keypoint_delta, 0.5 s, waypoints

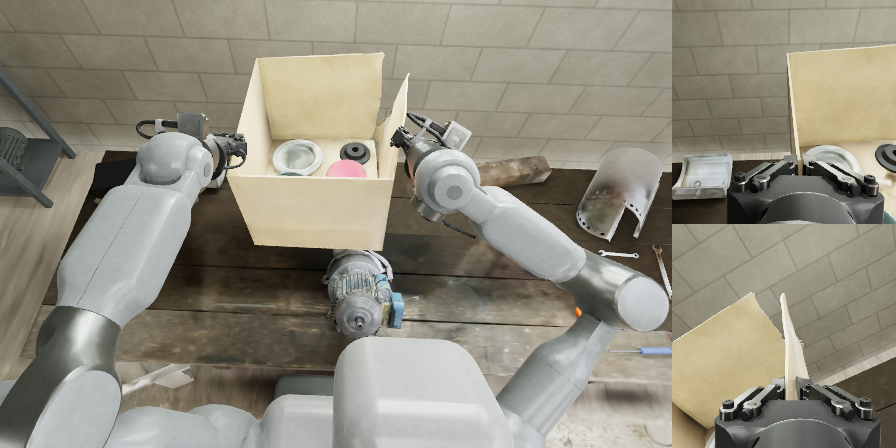R 148 649 604, -9 54 84, 88 44 -19, 14. L -199 643 584, 10 60 80, 99 -2 -12, 6. Camera 1187, 1 87 50, 100 -1 0

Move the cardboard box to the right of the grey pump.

R668501482553505501527493500 L670500555531500489545500495
